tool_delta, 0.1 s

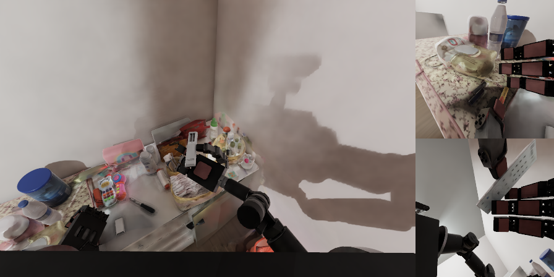R -61 487 398, -23 -60 77, -97 12 -20, 14, tips -23 91 163, -24 133 160, -38 117 105, -36 139 83. L -507 815 189, 18 94 30, 66 11 -74, 38, tips -23 -98 158, -20 -148 162, -39 -156 128, -37 -174 102. Base. Camera 862, 1 73 68, 100 -1 0

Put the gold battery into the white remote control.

R500500500500500500498t501500500i499500500m500500500r500499500 L511497471500500500499t500500500m500499500r500500500 B500500500
